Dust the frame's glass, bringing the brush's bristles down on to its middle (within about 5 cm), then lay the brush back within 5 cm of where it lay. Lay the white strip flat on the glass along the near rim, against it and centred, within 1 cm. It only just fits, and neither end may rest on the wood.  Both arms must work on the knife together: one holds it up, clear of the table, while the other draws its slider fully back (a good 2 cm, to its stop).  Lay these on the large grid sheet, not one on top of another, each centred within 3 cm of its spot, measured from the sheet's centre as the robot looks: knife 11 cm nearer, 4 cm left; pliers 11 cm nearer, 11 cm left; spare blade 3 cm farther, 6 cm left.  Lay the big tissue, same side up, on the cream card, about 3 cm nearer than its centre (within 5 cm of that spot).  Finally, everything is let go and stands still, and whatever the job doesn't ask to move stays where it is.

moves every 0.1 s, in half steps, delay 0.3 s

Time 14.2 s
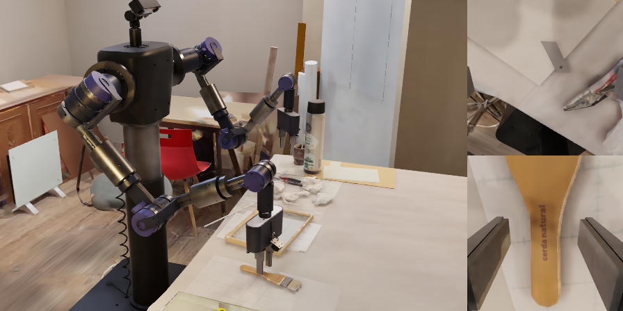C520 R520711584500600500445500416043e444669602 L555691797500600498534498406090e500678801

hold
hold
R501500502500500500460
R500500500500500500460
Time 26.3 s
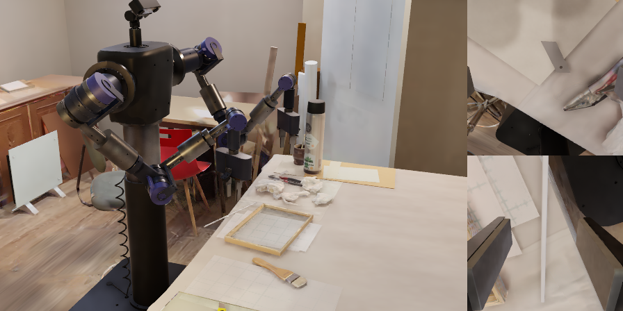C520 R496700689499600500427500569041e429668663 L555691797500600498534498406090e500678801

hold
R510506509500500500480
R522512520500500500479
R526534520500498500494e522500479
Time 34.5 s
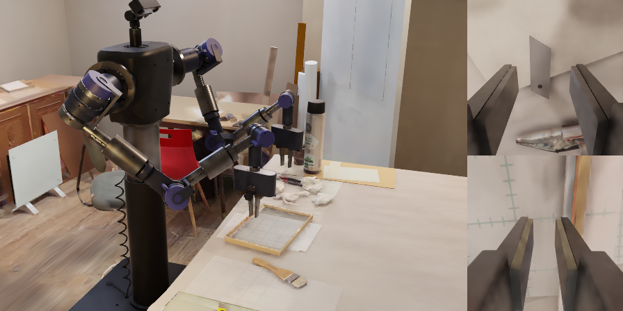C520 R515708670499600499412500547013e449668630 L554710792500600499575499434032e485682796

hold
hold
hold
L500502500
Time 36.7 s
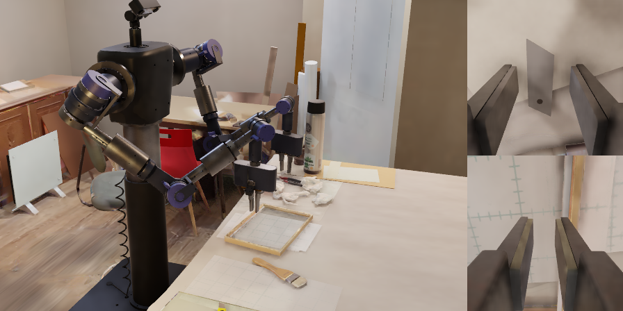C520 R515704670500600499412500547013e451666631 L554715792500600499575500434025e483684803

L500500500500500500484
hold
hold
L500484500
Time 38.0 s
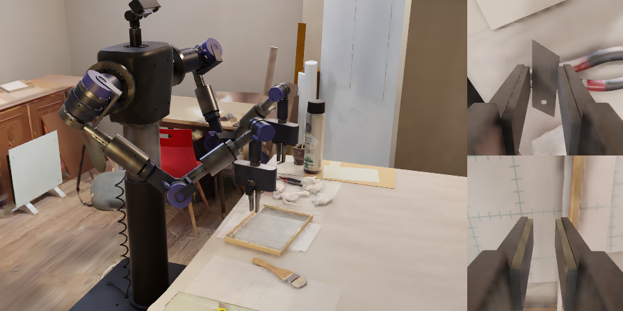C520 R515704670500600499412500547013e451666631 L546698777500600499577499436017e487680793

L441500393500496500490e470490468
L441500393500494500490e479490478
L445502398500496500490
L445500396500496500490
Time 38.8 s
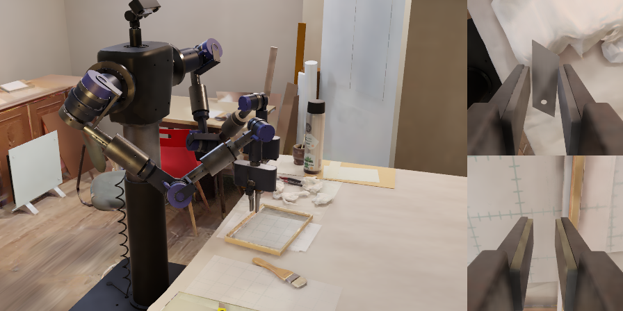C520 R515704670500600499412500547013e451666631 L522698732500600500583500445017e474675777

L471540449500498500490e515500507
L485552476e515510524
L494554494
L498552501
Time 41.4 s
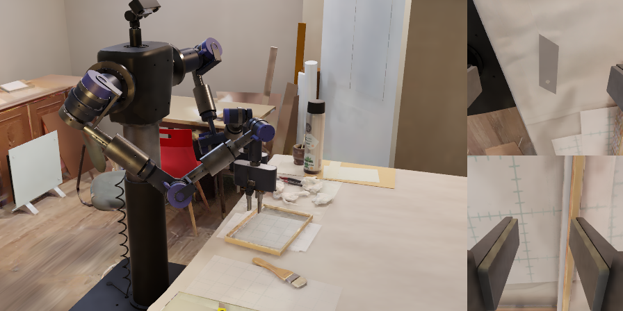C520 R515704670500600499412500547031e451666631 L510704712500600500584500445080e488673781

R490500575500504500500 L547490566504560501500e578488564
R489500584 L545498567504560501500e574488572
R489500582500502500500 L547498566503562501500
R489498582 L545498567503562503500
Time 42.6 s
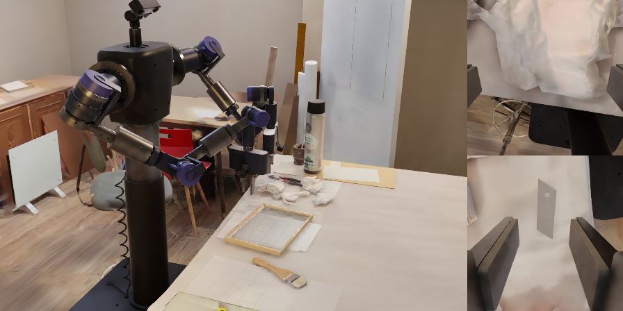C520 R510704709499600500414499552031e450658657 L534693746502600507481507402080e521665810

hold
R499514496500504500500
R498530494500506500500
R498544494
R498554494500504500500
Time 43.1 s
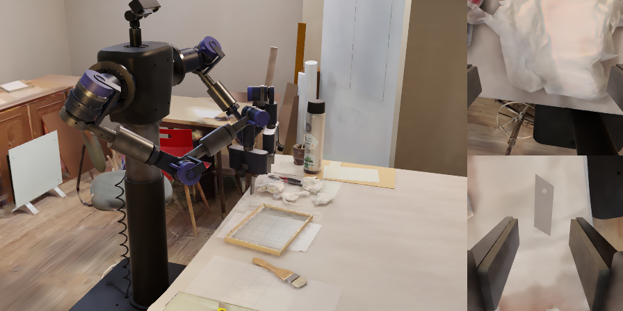C520 R510704710500600500415500552031e449658657 L534693747502600507479507402080e521665811

R497540497
R497524499
R500510500
hold
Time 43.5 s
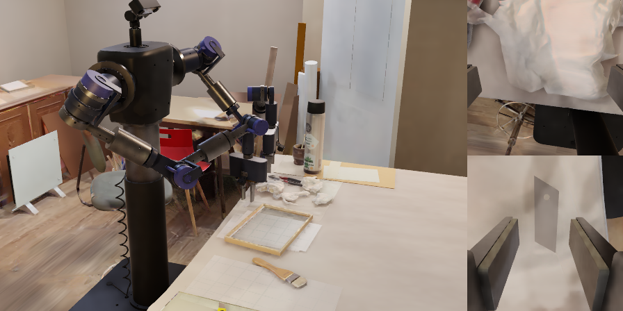C520 R510713709500600500416500555031e447661657 L534693747502600507479507402080e521665811

hold
hold
R499502498
R499504498
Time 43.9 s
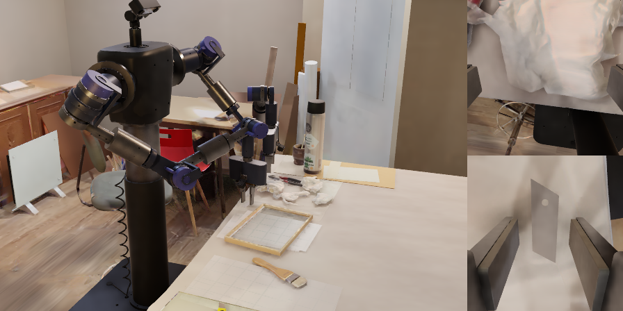C520 R510715709500600500417500555031e446662656 L534693747502600506479507402080e521665811

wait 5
R500502500
hold
hold
hold
hold
R500502500500500500468
R500502500500500500468
R498502501500500500484
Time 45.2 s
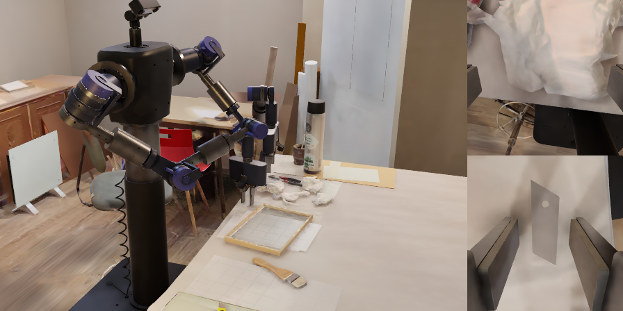C520 R510715709500600500417500555031e446662656 L534693747502600506479507402080e521665811

R500498500500500500484
R500500500500500500484
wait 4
R500484500
R500468500
R504446475500494500490
R508428451500488500490
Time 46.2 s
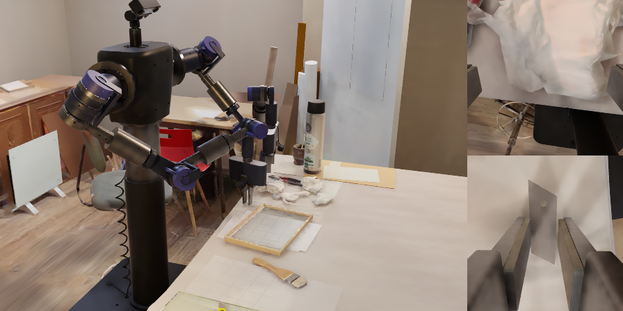C520 R510715709500600500417500555017e446662656 L534693747502600506479507402080e521665811

R514456412500480500490
R517490386500472500490
R520498374500472500490
R517500373500472500490
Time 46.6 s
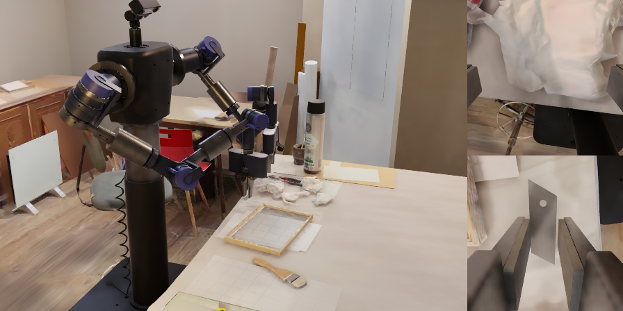C520 R511704701500600500413500548017e449661651 L534693747502600506479507402080e521665811

R517502373498472501490
R517502373498472501490 Le491506493
R518500375500472500490 L499504485502498499500e490504476
R517500373500472500490 L496506470506496500500
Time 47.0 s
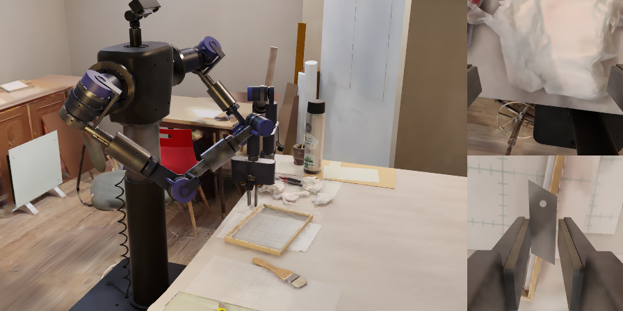C520 R515703675500600500404500527017e452665632 L534693747502600506479507402080e521665810

R517500373500472500490 L492508458508498499500
R517498373500470500490 L491512450509498497500
R517498373499470498490e488494424 L494522458508498497500
R518498375499472498490e486492429 L495532468506498498500
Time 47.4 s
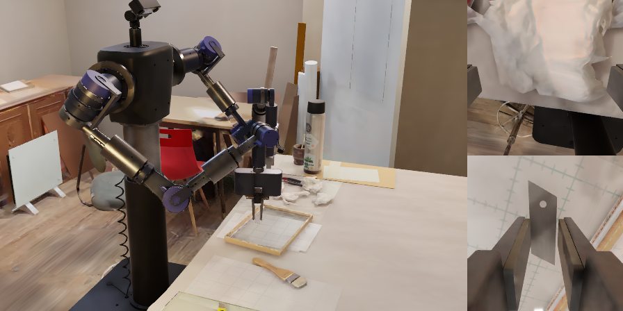C520 R518703649499600500400499503017e452665611 L533694743502600510480510402080e520665806

R516498378500472500490 L498540482
R516500376500472500490 L498542494
R515500374500472500490 L498544501
R517498373498472501490 L500544500
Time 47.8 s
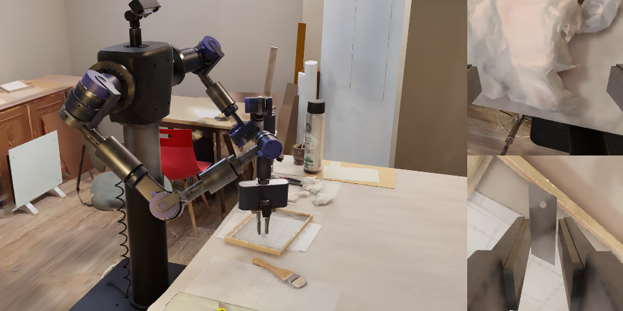C520 R521702622500600500402500479017e450663594 L532700735503599515482515403080e519664798

R518498375498474501490 L501536502
R516498376500474500490 L501528502e482514504
R514512394500478500490e489484463 L500514500e487510498
R512526413500482500490e490492478
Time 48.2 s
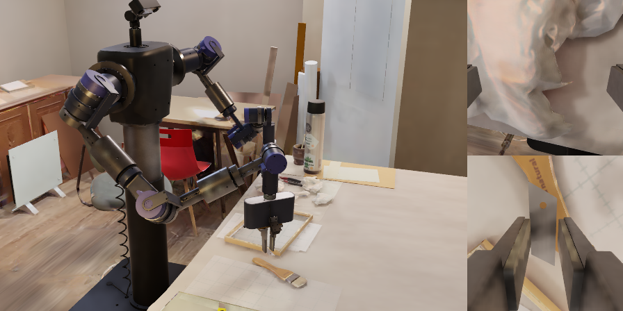C520 R525703595499600500410499457017e448658578 L532709734503599515482515403080e517666800

R506542456500490500490
R501552485
R499542498
R498530501
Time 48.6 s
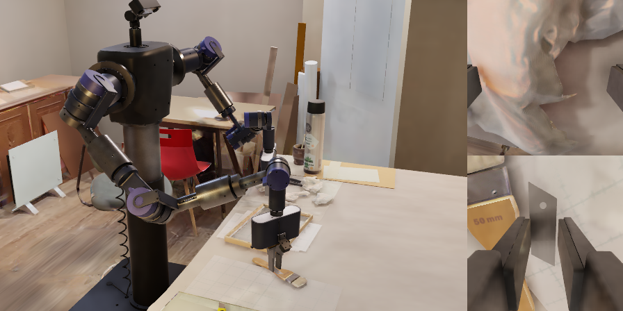C520 R528706575500600500418500443017e446654570 L532712735503599515482516403080e515667801

R498514501
R498504501
hold
hold
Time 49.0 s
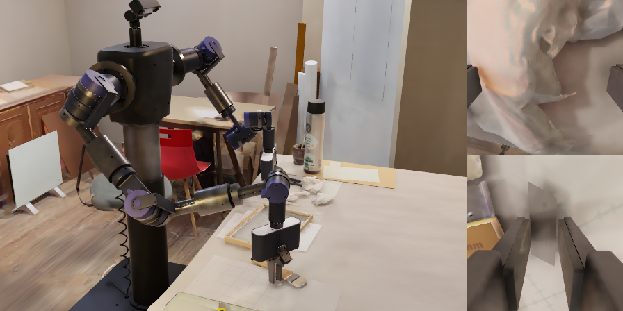C520 R528714574500600500418500443017e444656570 L532712735503599515482515403080e515667801

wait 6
R500500500500500500514 L500500500501500502460
R500500500500500500511 L500500500501500502460
L500500500500500500460
L501500502500500500460
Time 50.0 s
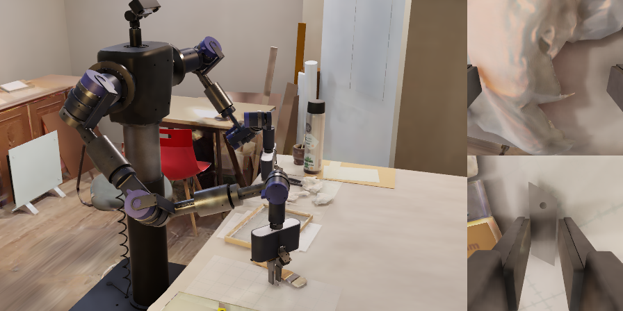C520 R528714574500600500418500443020e444656570 L532712735503599515482515403071e515667801

L501500502500500500469
L500500500500500500484
L500500500500500500485
L500500500500500500485
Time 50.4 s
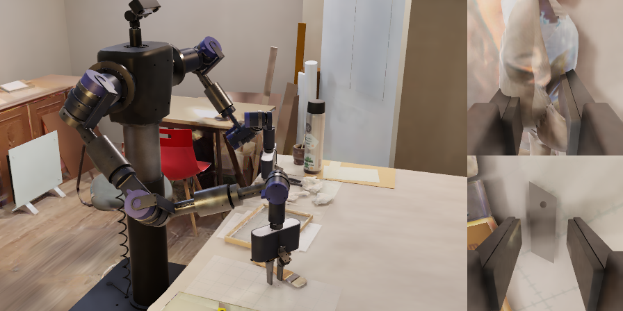C520 R528714574500600500418500443028e444656570 L532712734503599515482515403017e515667801

R500492500
R500484500
R500484500
R500486500
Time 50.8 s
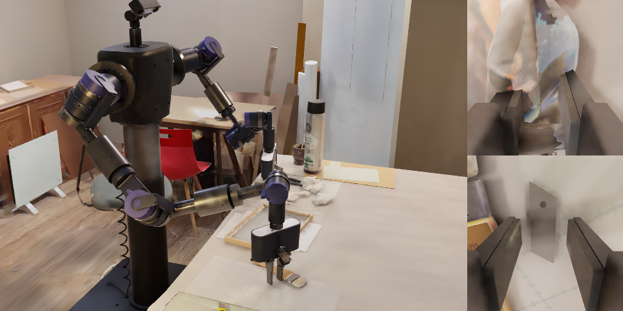C520 R528714574500600500418499443028e444656570 L532712734503599515482515403016e515667801

R502492499
hold
hold
hold
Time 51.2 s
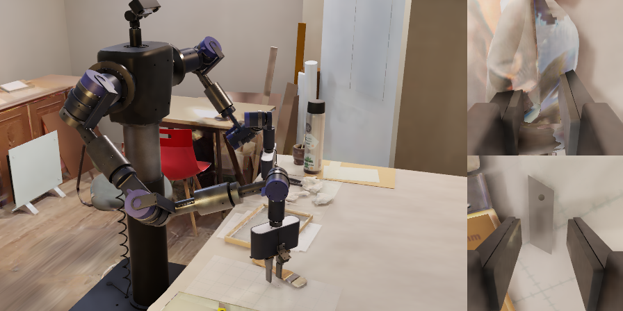C520 R527712574499600499418499442028e444656570 L532712734503599515482515403016e515667801

hold
R497482499500500500514 L500484500
R497466497500500500514 L500468500
R483460470507508502500 L500430500
R468458444514516504500 L499400498
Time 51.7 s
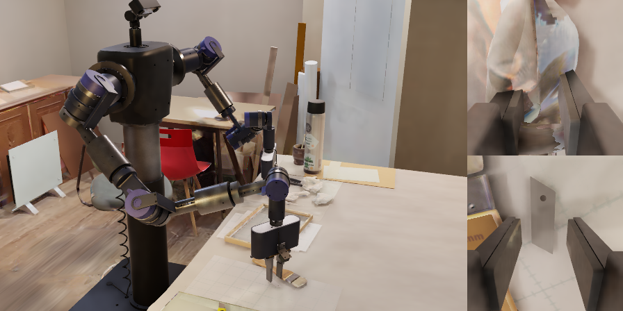C520 R527711574499600499418499442034e444655569 L532711735503599515482516403016e515667800

R458474430515520505500 L514386497501502497490
R453492425517522507500 L528382501505502496490
R452498424517522507500 L565408505513502493490
R452500424517522505500 L599434510519502489490
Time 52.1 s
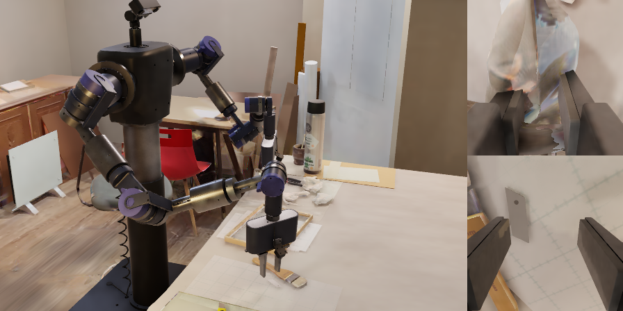C520 R523702566498600506414501448042e443652564 L533695735503599516482516403016e519662795

R453498425517520505500 L613456515521502486490
R452498424517520507500e480484473 L620472517521504486490
R452498424519522506500e483482474 L622480523519502487490
R453498425519522506500 L623486529517500488490
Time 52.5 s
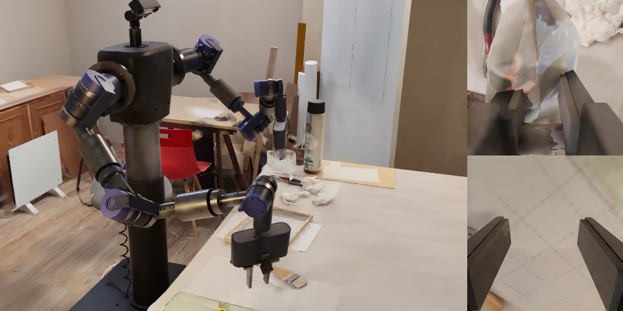C520 R513702550496598520407503463042e436649556 L548677736509596526481528406016e529649787

R453498425517522507500 L620492534511500490490
R453498425517522505500 L619496537507498491490
R457496430515520505500 L618500541506498492490e519470512
R460496434515518505500 L617502544506498492490e517476511
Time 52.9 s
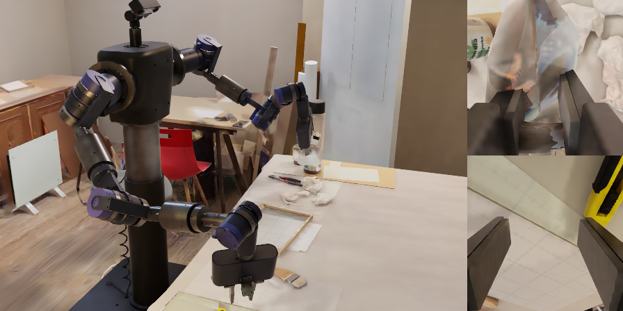C520 R502702534494594534402502479042e432644549 L574674742518590539482542411016e539635788

R473496454511514502500 L612506548506498492490
R484496472507510502500 L610508548504498492490
R493498487 L589522560507498495490
R501498496 L568532567509498497490
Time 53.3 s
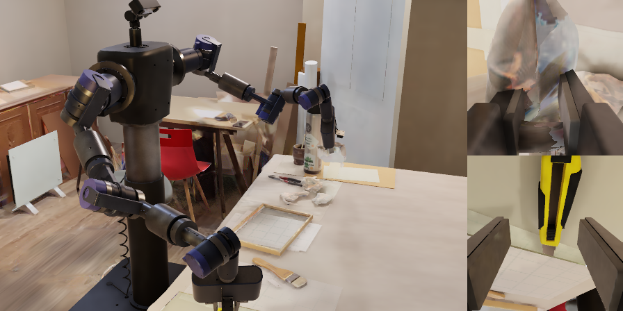C520 R493702520497589545400500493042e432636543 L600675750523587543485547413016e543629791

L542544570508498499490
L521550573509498501490
L510558560509498501490
L504562543506498500490
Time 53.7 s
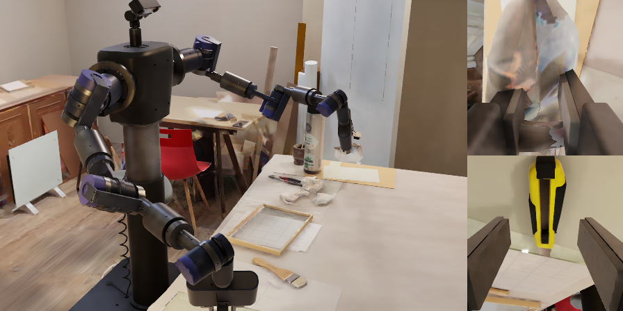C520 R491701517498588548400499496042e433633542 L617680763525584548488552415016e546626794

L498560518
L493558498
L492554488499502503490
L490550482
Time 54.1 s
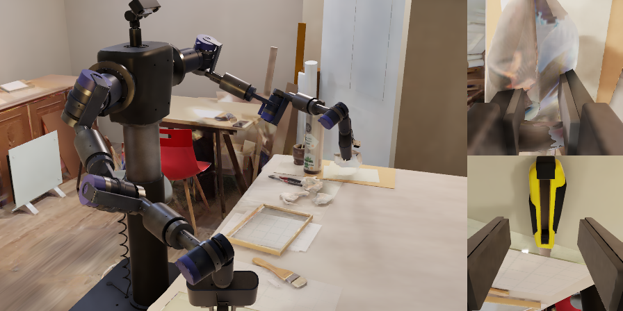C520 R491701517498588547400499496042e433633542 L620692774525582552488556418016e545631799

L493538486e482520479
L494528489e486518484
L496514495
hold
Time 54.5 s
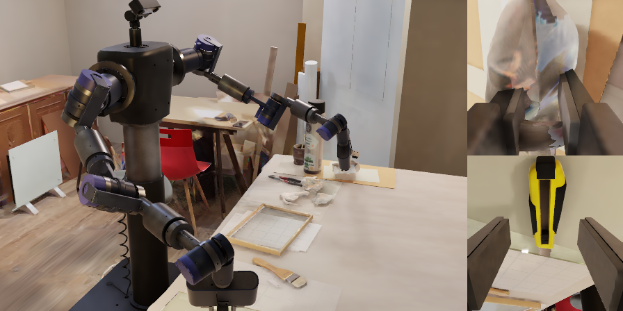C520 R491701517498588547400499496042e433633542 L618703772524582552488556418016e542635797

hold
hold
R498512501 L503494508
R498526501500498500500 L504486518
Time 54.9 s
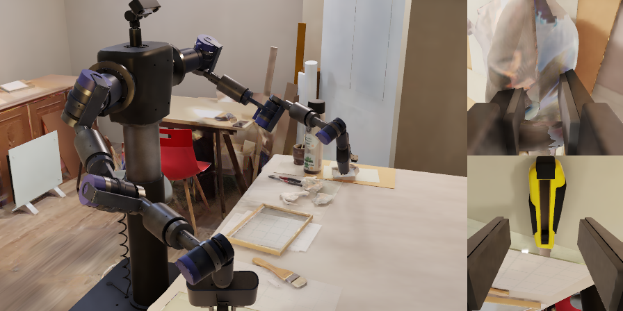C520 R491701517498588547400499496042e433633542 L618706771524582552488556418016e541637795

R498542501 L507490525502498499490
R498552501 L507496527
R498538501 L505504521
R498524501 L503512516
R502510499 L501508508
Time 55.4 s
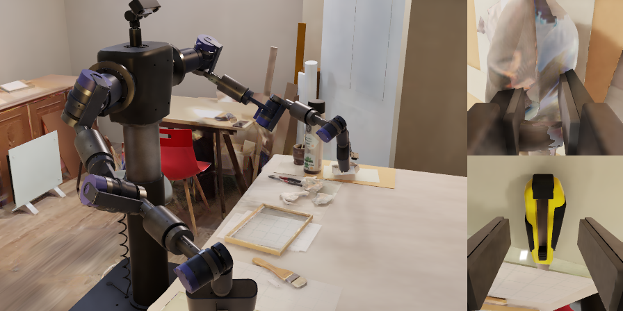C520 R491708517497588547400500495042e433633542 L619704774524582552488556418016e542637798

hold
hold
hold
hold
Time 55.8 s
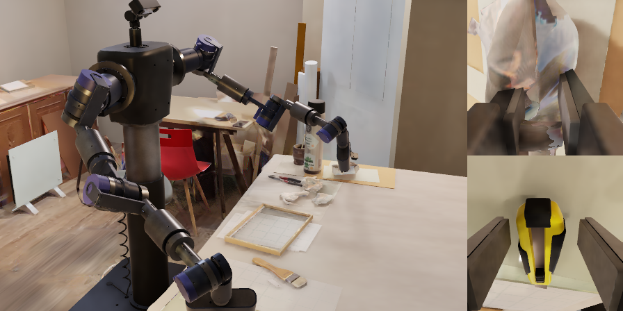C520 R490712517497588547400499496042e434633543 L619706777524582553488556418016e542638800

R501502504500498500460 L500496500502500499540
R502502506500498500460 L500494500502500499540
R501500504500500500469 L500496500500500500540
R500500500500500500470 L500498500500500500539
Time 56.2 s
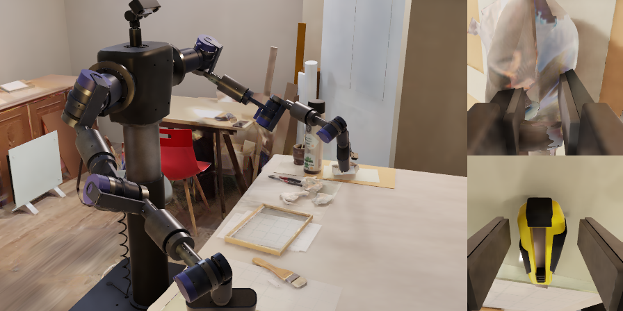C520 R491712517497588547400499495037e435633543 L619706777524582553488556418023e542638800

R500500500500500500470 L500500500500500500524
hold
hold
hold
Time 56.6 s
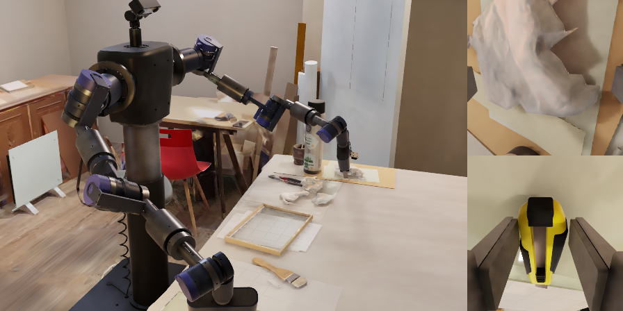C520 R491712517497588547400500495031e435633543 L619705777524581553489557418088e542637800

hold
hold
hold
hold
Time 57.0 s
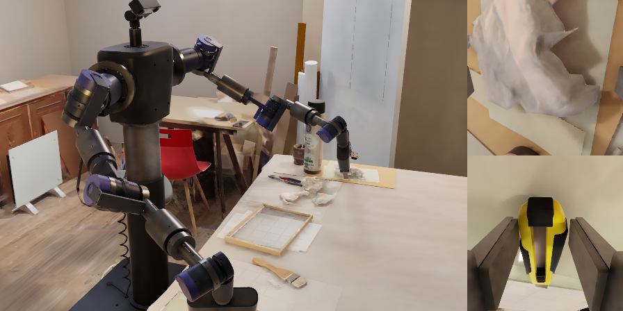C520 R491712517497588547400500495031e435633543 L619705777524581553489557418090e542637800

hold
hold
hold
hold
